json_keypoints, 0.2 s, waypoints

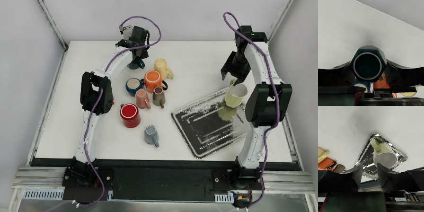R 404 -293 146, 21 -6 -98, -53 -84 -6, 49. L 573 156 96, 67 27 -70, 39 -92 1, 80. Camera -182 -6 940, 49 3 -87, 2 -100 -2
{"right": {"points": [378.9, -285.4, 263.1, 422.0, -264.0, 147.8, 385.1, -322.3, 143.9]}, "left": {"points": [493.1, 123.7, 179.1, 592.3, 109.8, 96.1, 553.6, 202.2, 94.9]}}

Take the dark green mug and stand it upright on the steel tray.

{"right": {"points": [364.1, -272.4, 295.8, 411.5, -228.0, 189.0, 376.6, -286.2, 172.2]}, "left": {"points": [484.8, 137.4, 232.2, 586.5, 125.8, 162.9, 566.0, 178.7, 148.7]}}
